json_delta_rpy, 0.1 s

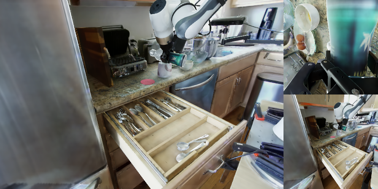R 598 -88 142, 20 -66 -72, -5 73 -68, 62. Camera 152 650 340, 61 -65 -46, -74 -67 -4

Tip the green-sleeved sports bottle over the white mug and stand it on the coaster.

{"arm": {"position": {"x": 8.1, "y": 11.1, "z": -2.0}, "rotation": {"roll": 0.9, "pitch": -5.9, "yaw": -0.3}, "grip": 0.26}}
